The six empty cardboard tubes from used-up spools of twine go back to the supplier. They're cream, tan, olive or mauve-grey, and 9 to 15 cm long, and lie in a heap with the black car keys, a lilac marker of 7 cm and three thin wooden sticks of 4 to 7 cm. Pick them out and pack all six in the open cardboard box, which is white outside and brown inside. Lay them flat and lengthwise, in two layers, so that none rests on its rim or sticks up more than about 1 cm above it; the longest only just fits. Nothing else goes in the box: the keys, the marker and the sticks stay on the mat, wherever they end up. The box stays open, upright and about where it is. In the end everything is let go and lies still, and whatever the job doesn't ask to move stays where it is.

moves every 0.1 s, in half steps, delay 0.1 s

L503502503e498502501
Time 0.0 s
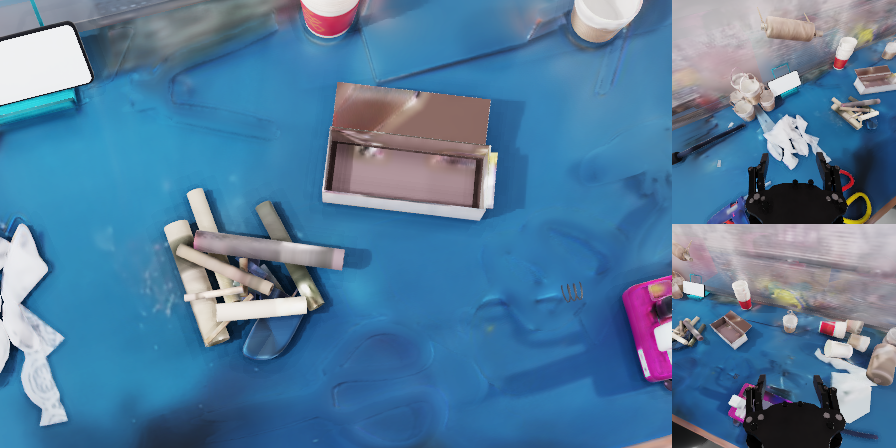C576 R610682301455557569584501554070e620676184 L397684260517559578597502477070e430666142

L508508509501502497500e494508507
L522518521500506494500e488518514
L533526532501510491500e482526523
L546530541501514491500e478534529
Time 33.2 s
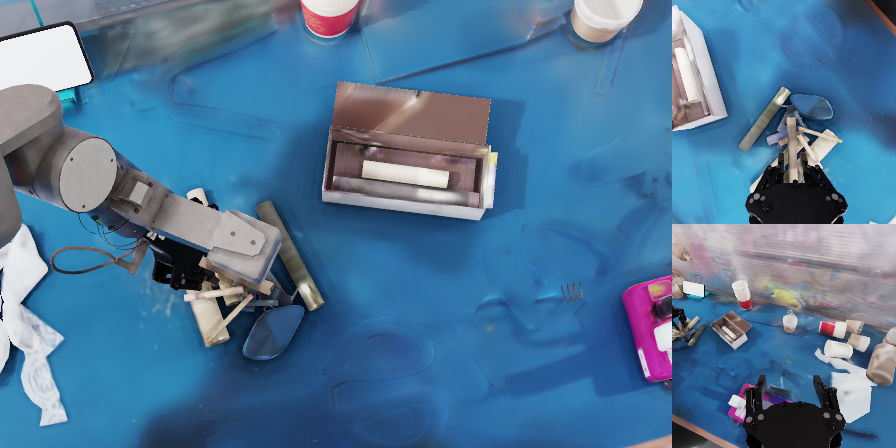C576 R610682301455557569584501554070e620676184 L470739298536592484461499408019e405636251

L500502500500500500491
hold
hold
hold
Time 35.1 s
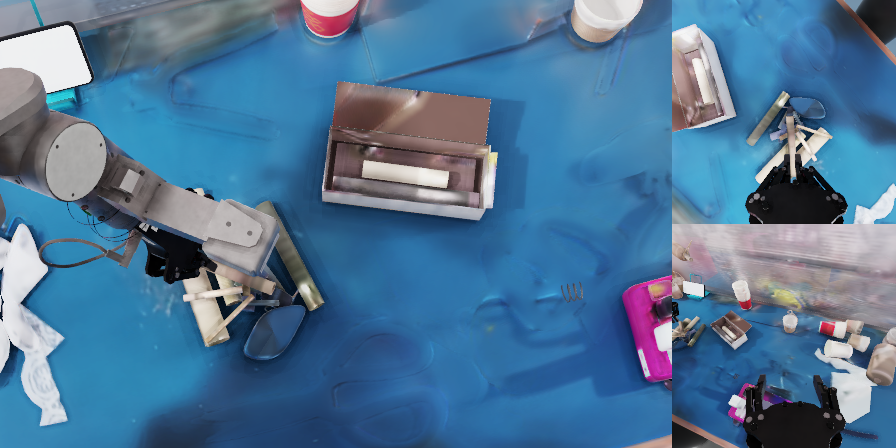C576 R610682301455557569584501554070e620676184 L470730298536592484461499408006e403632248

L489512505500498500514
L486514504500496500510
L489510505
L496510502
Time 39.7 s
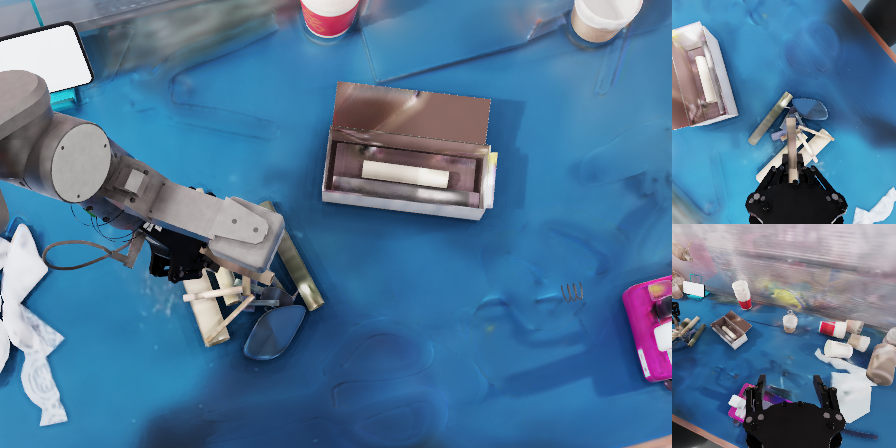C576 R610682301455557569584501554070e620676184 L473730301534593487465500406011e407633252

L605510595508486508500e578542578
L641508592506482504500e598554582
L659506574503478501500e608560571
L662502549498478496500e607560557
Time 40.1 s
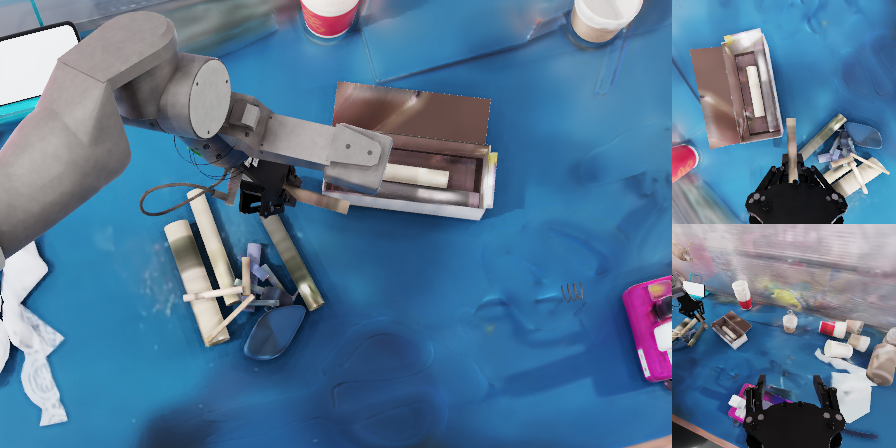C576 R610682301455557569584501554070e620676184 L493731318530595494476502403011e419640263

L638502524495482493500e590552538
L589502510495488493500e559534521
L538502503497494497500e525516507
L508502503
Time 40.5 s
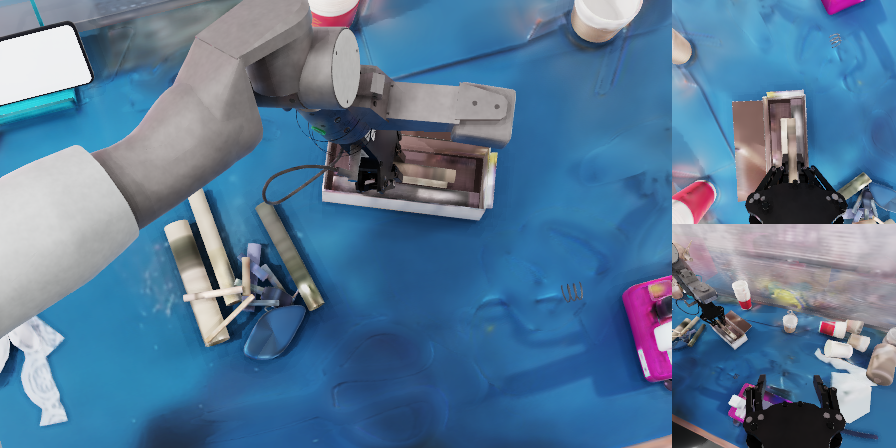C576 R610682301455557569584501554070e620676184 L516731322534594495487500401011e434648270

hold
hold
hold
L502506499
L502510499
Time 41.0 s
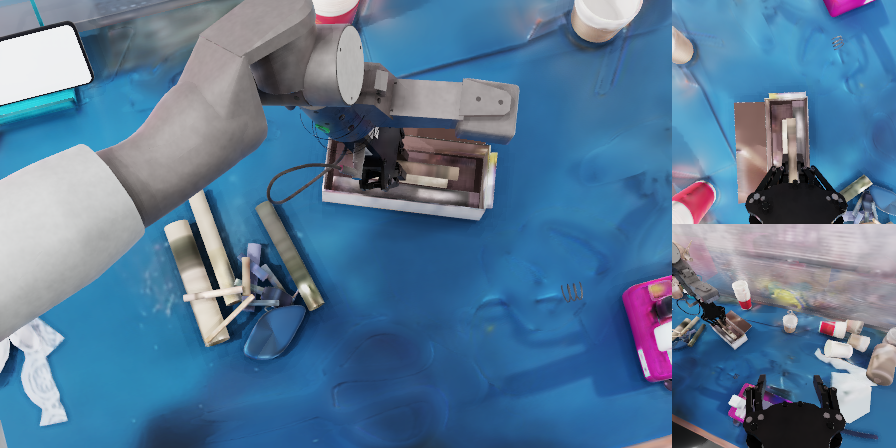C576 R610682301455557569584501554070e620676184 L516732323534594495488500401011e435649271

L502512499
L500512500500498500500
L500512500
L499510498
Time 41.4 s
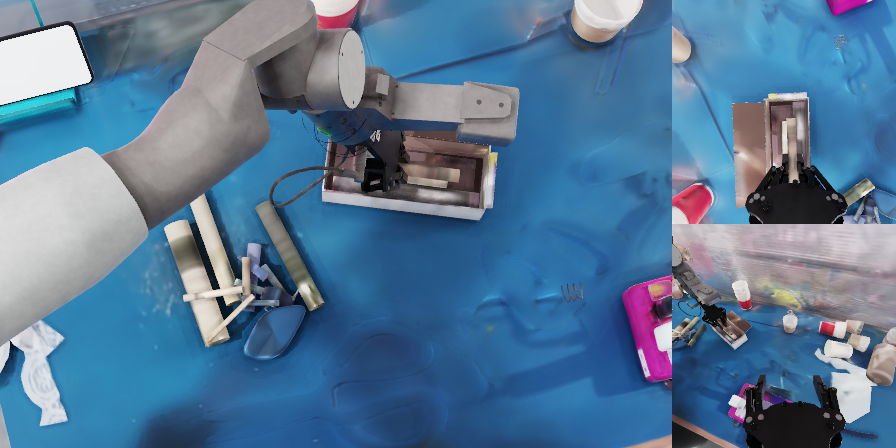C576 R610682301455557569584501554070e620676184 L516734323534594496488500401011e436650271

L499510498
L500510500
L500510500
L500508500
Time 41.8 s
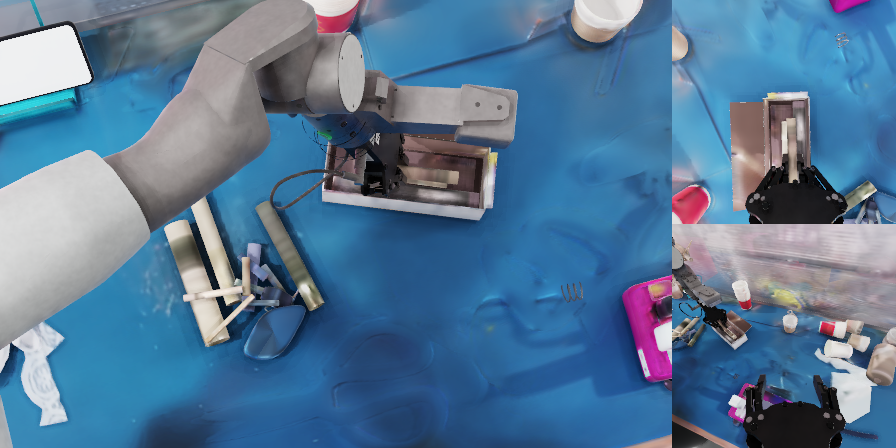C576 R610682301455557569584501554070e620676184 L516735322534594496489499401011e436651271

L500508500
L500508500
L500510500
L500510500
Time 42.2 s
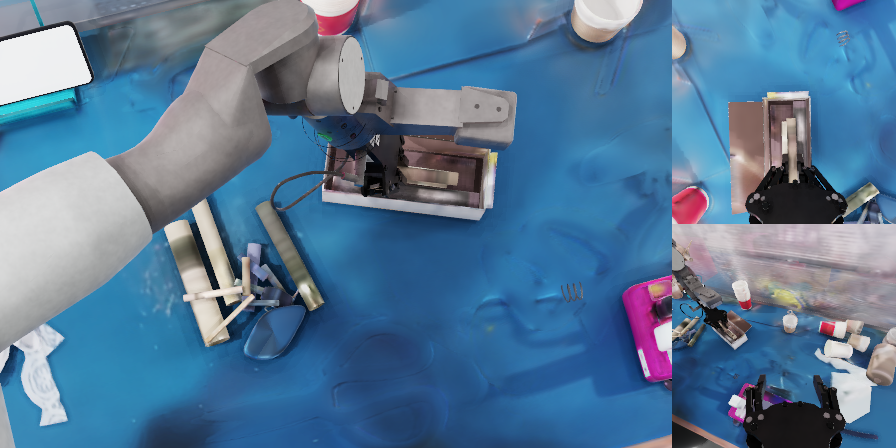C576 R610682301455557569584501554070e620676184 L516736323534594496489499401011e436651271

L500510500
L500508500
L499506498
hold
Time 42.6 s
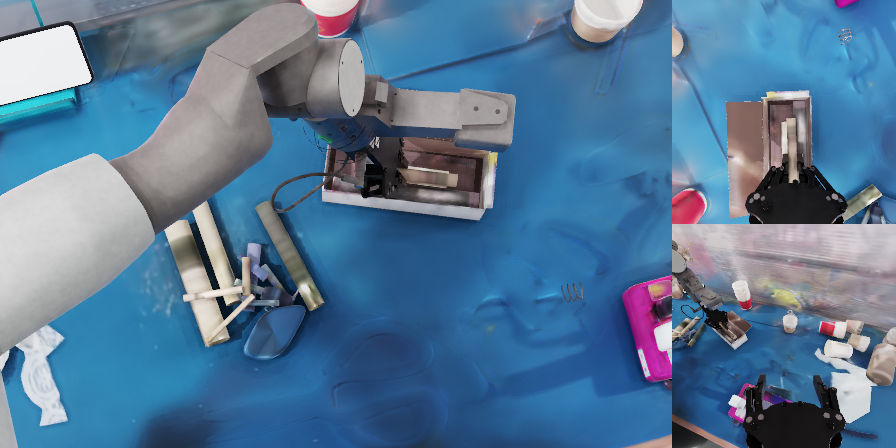C576 R610682301455557569584501554070e620676184 L516737323534594496489499401011e436652271

hold
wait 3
L500502500500500500514
L500500500500500500506
hold
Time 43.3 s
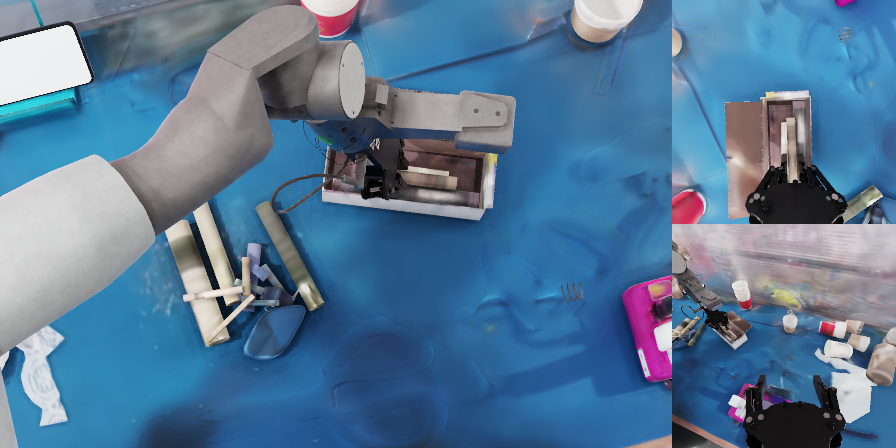C576 R610682301455557569584501554070e620676184 L516738322534594496489499401017e436652270

hold
hold
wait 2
L500488500
L500476500
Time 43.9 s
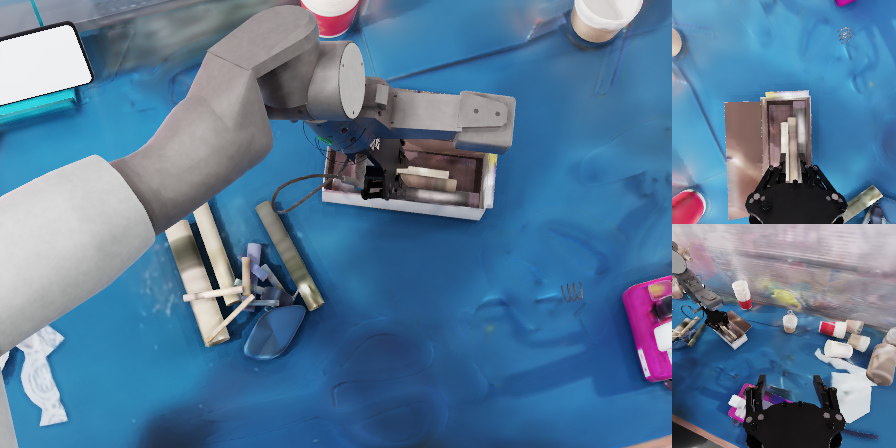C576 R610682301455557569584501554070e620676184 L516738322534594495488499401018e436652270

L499468503
L499466503
L501468502
L501478502
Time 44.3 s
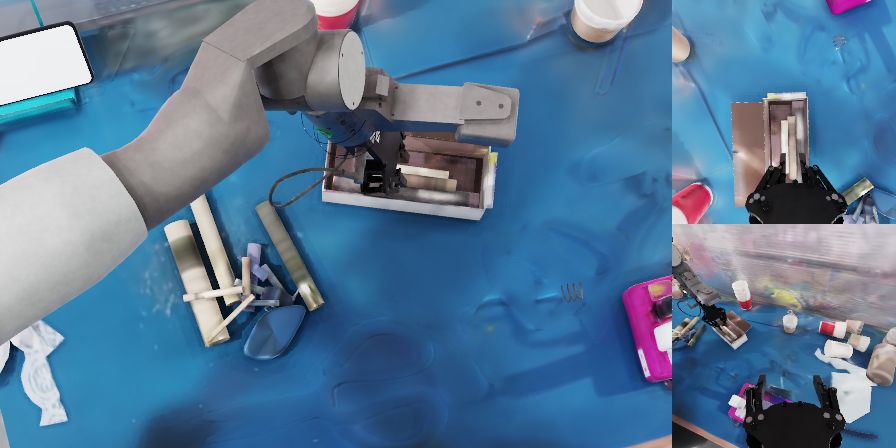C576 R610682301455557569584501554070e620676184 L516732322534594495488499401018e435649271

L501490502
hold
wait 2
L500498500502502499500e497498499
L496498502504508500500e496494500
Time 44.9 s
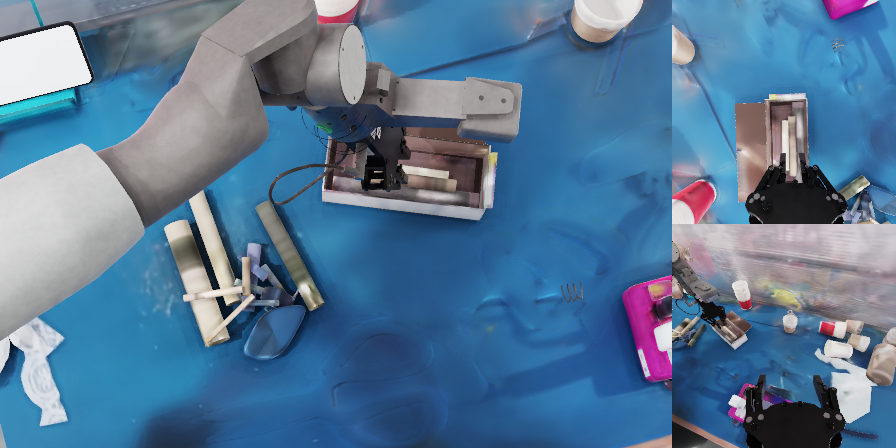C576 R610682301455557569584501554070e620676184 L516730322534594496488500401018e435648271

L489500500506518500500e496488500
L480504500507526501500e493484499
L471506499510534502500e491480499
L465506495510540502500e490476498
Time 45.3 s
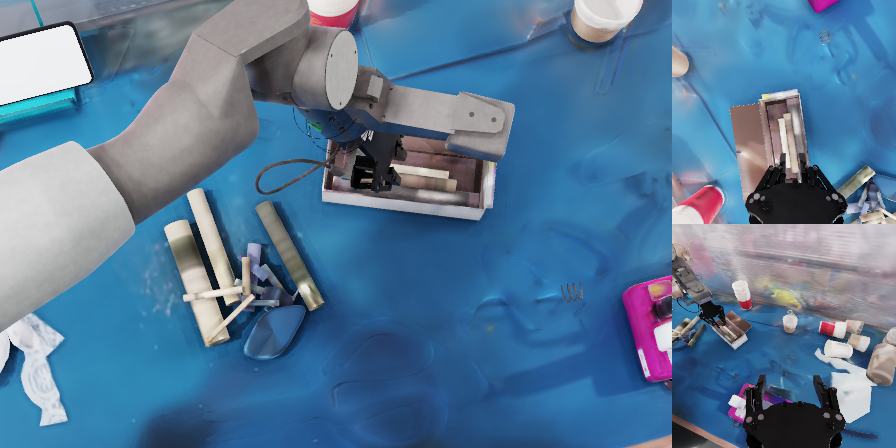C576 R610682301455557569584501554070e620676184 L514730322534594494470505405018e434645270

L453506492509544505500e488474497
L443508487508546508500e488472497
L435508484506546508500e487470495
L429508480504546509500e487472495
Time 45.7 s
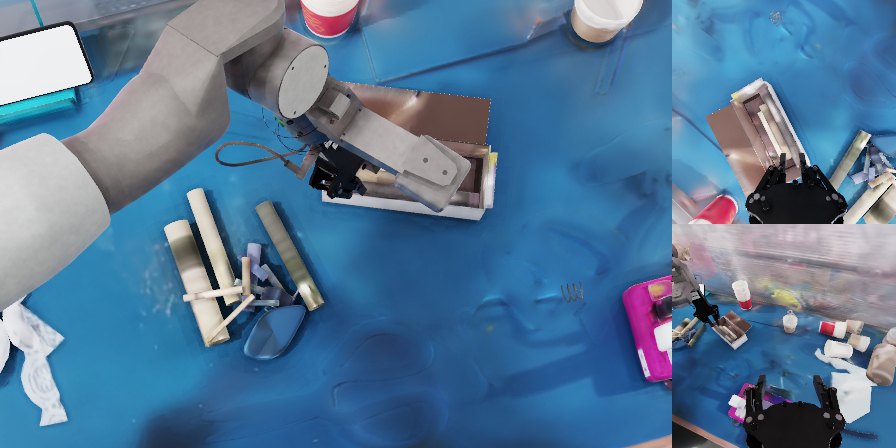C576 R610682301455557569584501554070e620676184 L504732319528595489440508421018e431640270

L423506478502546510500e487474495
L423504476498542510500e489476494
L428502478498538510500e491478495
L437502483498530510500e494480496
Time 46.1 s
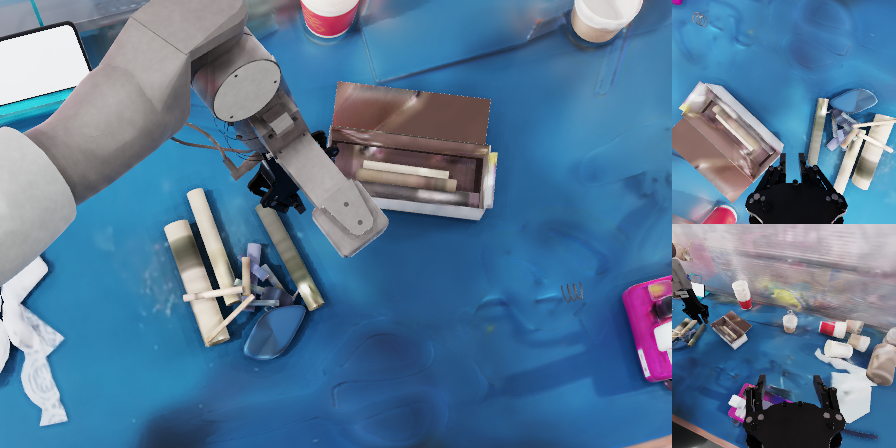C576 R610682301455557569584501554070e620676184 L489732314517597481418504443018e429636269

L449500487497522508500e494486496
L467500494500514504500e497492497
L485500500e497496499
hold
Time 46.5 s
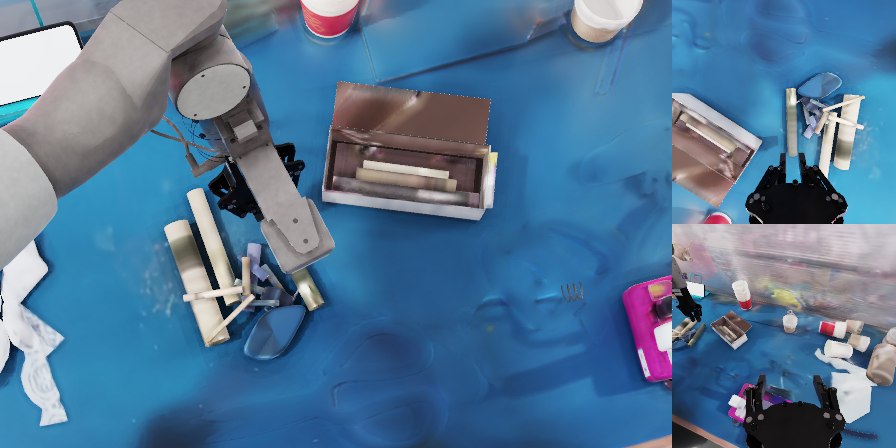C576 R610682301455557569584501554070e620676184 L483732312512597479412500452018e428633268

hold
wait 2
L505508491500500500509
L512514482500500500509
L512516477498500501506
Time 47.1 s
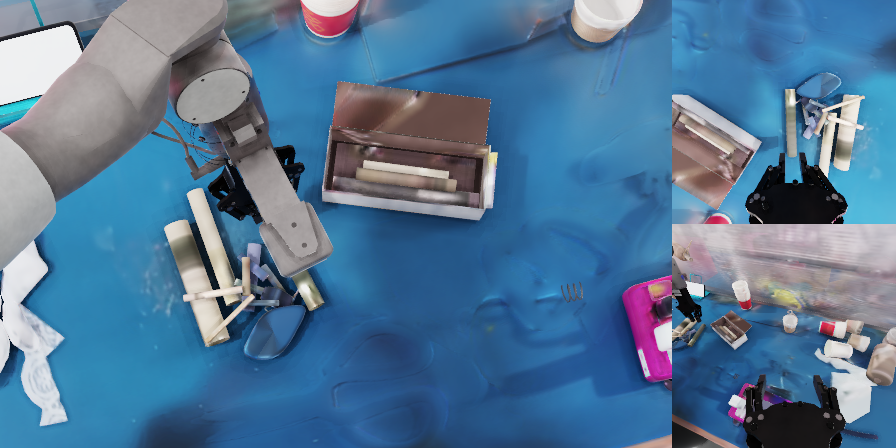C576 R610682301455557569584501554070e620676184 L483733311512597479412500453022e428633268

L511514476e510482502
L511514480e512478503
L506512484
L504508490
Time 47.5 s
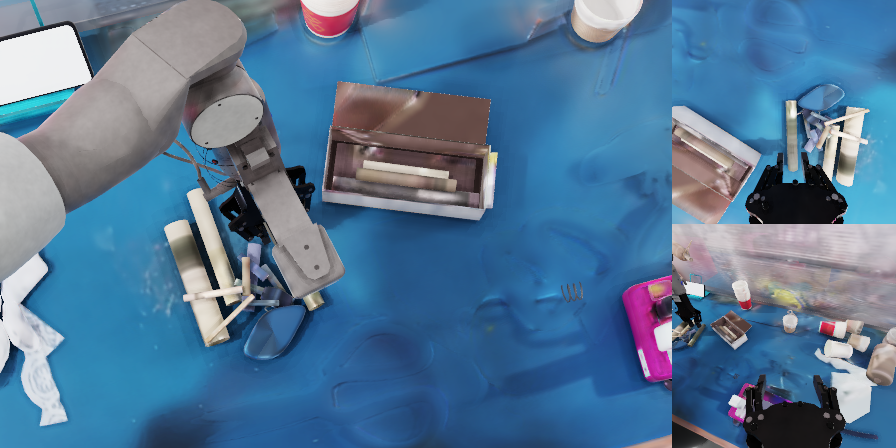C576 R610682301455557569584501554070e620676184 L485736307512597479412500452025e429631269

L503510492
L502514495
L502516495
L504516494
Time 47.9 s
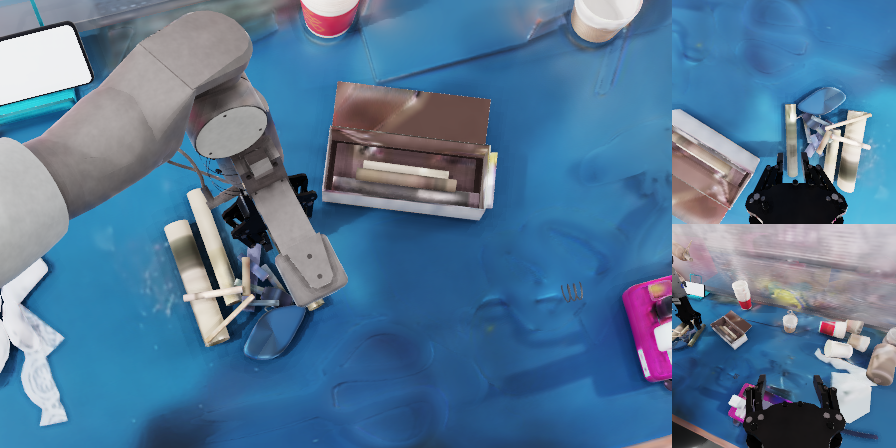C576 R610682301455557569584501554070e620676184 L486738306511597479412500452025e430632269

L505514496
L503514497
L502512499
L502512499
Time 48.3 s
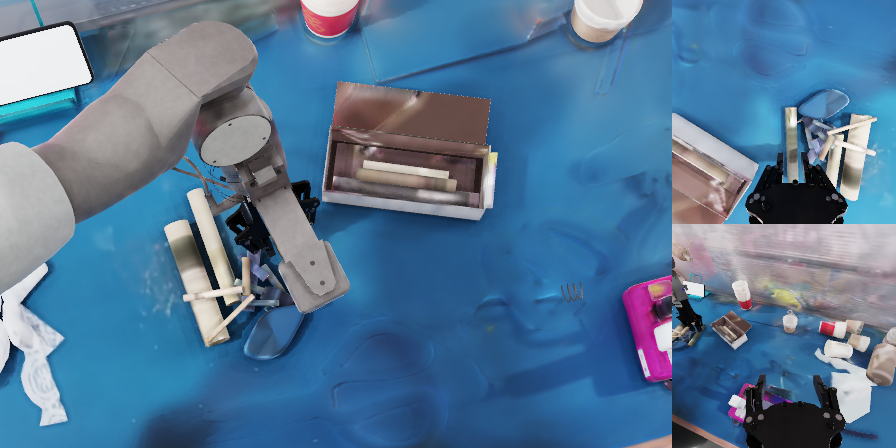C576 R610682301455557569584501554070e620676184 L486740305511597478412500453025e430633269

L502510499
L501510497
L502508499
L502508499
